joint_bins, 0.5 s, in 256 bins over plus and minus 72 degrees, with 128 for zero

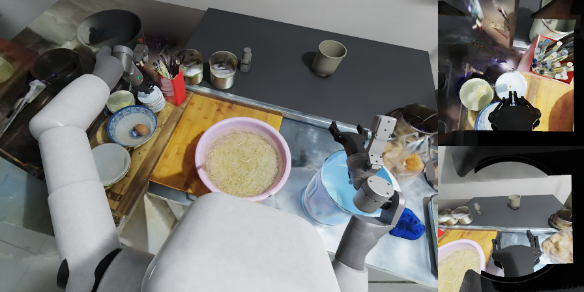R joints 11 9 3 -115 9 52 9, 575 -219 256, 95 16 -26, 17 -99 -1, 72. L joints -99 44 130 -38 -125 52 3, 598 516 120, 38 9 -92, 24 -97 0, 4. Camera 47 30 861, 47 15 -87, 32 -95 1

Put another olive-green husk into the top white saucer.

128 128 128 128 128 128 128 255 134 128 122 132 131 127 128 10
